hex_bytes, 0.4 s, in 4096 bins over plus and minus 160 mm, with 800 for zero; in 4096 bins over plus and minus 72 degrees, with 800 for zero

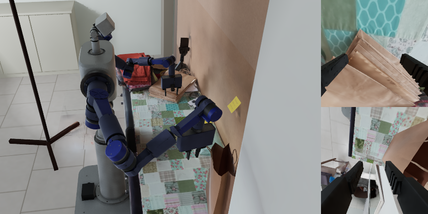R 136 920 979, -6 100 6, 93 4 36, 34. L 80 1240 1987, 0 100 1, -98 0 -21, 81. Camera 1311, 0 56 83, 100 0 0

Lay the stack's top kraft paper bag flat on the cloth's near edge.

8008008008008008009447D567480D7DE7FC7F5000
